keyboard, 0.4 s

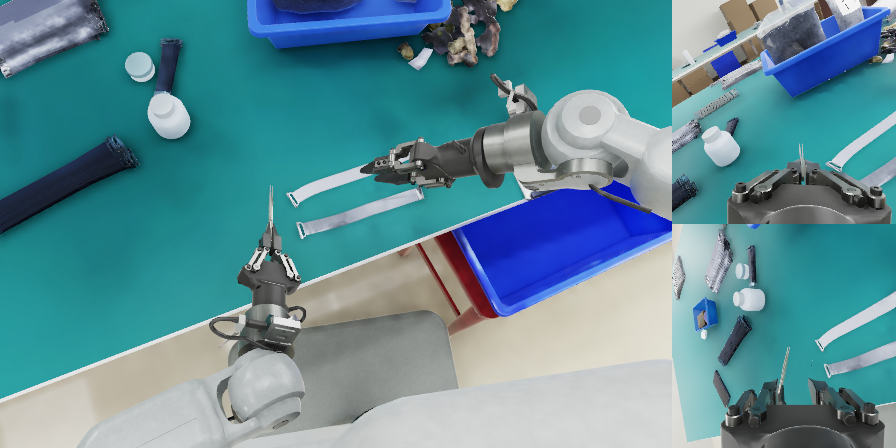R 55 833 306, -76 64 9, 64 77 -8, 36. L -105 936 254, -6 43 90, 91 39 -13, 6. Camera 1040, 0 96 27, 100 0 0

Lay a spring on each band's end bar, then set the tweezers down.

R> x1 L> a3 f4 s18 k11 q6 l10 x2
